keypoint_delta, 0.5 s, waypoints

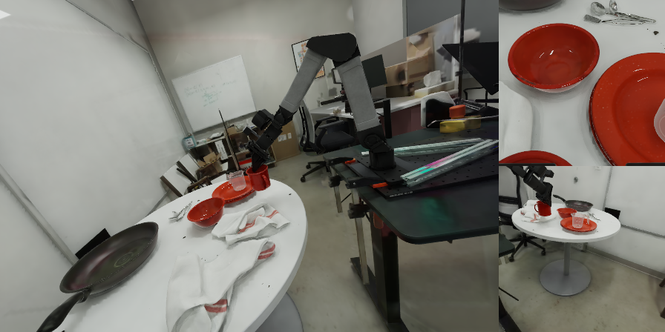R -53 245 699, -83 55 -2, -2 0 100, 8. Camera 391, -10 30 95, 95 30 0

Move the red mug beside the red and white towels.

R345496367497496558507496541
